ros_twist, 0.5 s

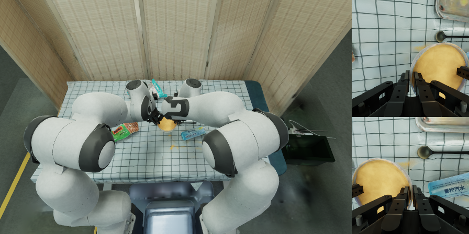R 474 -49 135, 0 20 -98, 2 -98 -20, 7. L 470 64 137, 1 -23 -97, 3 -97 23, 7. Camera -110 -26 1099, 54 -1 -84, -1 -100 1

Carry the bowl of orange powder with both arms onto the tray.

right_twist: {linear: {x: 0.133, y: -0.154, z: 0.000}, angular: {x: 0.00, y: 0.01, z: 0.00}}
right_gripper: {position: 0.000}
left_twist: {linear: {x: 0.132, y: -0.153, z: -0.001}, angular: {x: 0.00, y: 0.00, z: 0.00}}
left_gripper: {position: 0.000}
